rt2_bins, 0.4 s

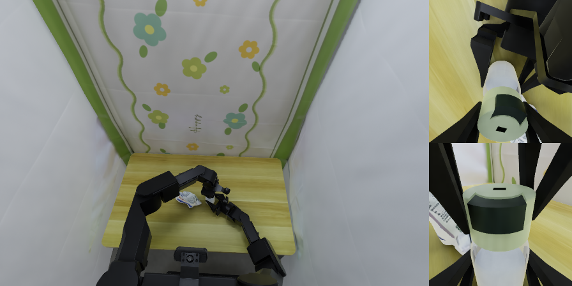R 490 -31 42, 58 81 -8, 82 -58 0, 52. L 490 -32 100, 0 -1 -100, -96 29 0, 45. Camera -43 -70 1219, 62 2 -78, 4 -100 1

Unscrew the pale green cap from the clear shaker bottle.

0 128 127 128 128 128 128 225 127 129 141 128 127 127 255
